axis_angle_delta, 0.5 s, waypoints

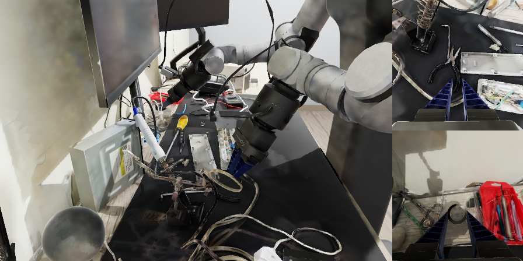R 571 -339 18, 78 -8 -62, -10 -100 0, 44. L 312 146 21, 52 12 -85, 23 -97 0, 25. Camera 337 750 406, 8 -91 -41, -100 -9 -1

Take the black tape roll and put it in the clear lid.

right gripper: 0.0
left position: 0.2 0.0 -1.2; rotation: -0.81 0.10 0.58 0.2; gripper: 2.4
